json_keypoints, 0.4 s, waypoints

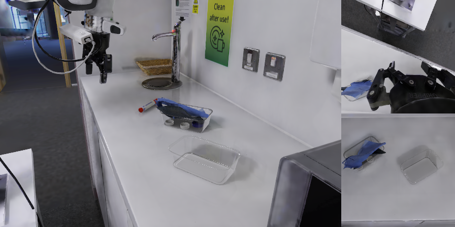R 412 103 161, -13 12 -98, -31 94 15, 88. Camera 240 -804 417, 42 82 -40, 89 -45 0
{"arm": {"points": [427.7, 88.8, 279.5, 428.6, 52.5, 153.1, 395.3, 153.8, 169.8]}}

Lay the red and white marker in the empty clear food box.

{"arm": {"points": [587.8, 142.8, 239.9, 614.0, 98.6, 118.8, 556.0, 189.6, 121.1]}}
